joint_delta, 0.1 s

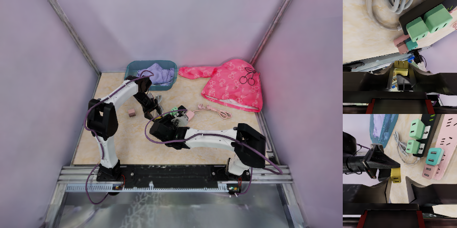R joints 70 95 61 -15 47 103, 241 64 139, 83 18 -53, -37 -53 -76, 44. L joints -21 116 97 -77 34 -40, 275 77 126, -30 -48 -82, 40 -84 35, 42. Camera -107 -21 856, 49 3 -87, 0 -100 -3

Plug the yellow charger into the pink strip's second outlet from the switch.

R487507499536491477499 L500505503499498501484
